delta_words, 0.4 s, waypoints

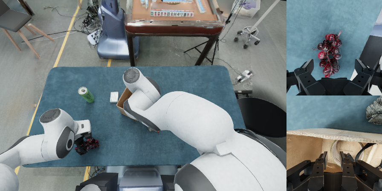R -16 752 355, 9 97 23, -32 25 -92, 26. L -324 776 46, 4 97 -24, 34 -23 -91, 85. Camera 862, 0 91 40, 100 0 0

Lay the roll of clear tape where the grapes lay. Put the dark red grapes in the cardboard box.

R left 3 down 4 away 5 tipaway 1 close 1 L right 0 tipaway 0
